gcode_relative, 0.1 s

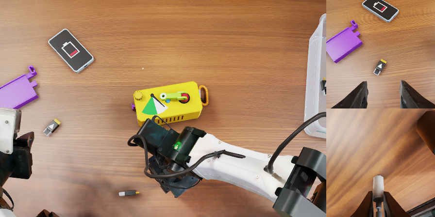R 125 19 34, -16 21 -97, -80 -60 0, 10. L 199 307 185, 70 -10 -71, -13 -99 1, 30. Camera 19 35 906, 31 -2 -95, -1 -100 1

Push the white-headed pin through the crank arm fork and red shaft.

T1 G91 G1 X1.2 Y0.9 Z3.0 A0.4 B0.1 C0.0 S0.0
T2 G91 G1 X0.0 Y0.0 Z0.0 A0.0 B0.0 C0.0 S29.7
